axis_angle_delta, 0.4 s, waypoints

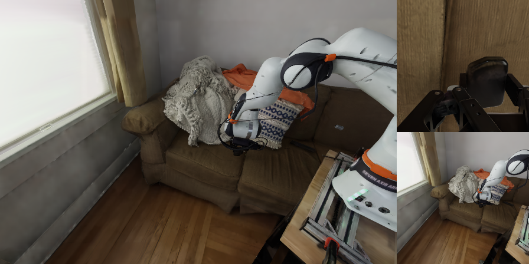R 85 523 64, 6 5 -100, -53 85 1, 52. Camera -666 166 795, 57 56 -60, 74 -67 6

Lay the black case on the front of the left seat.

position: -4.5 5.9 -0.4; rotation: -0.13 -0.21 -0.97 4.0; gripper: 1.1
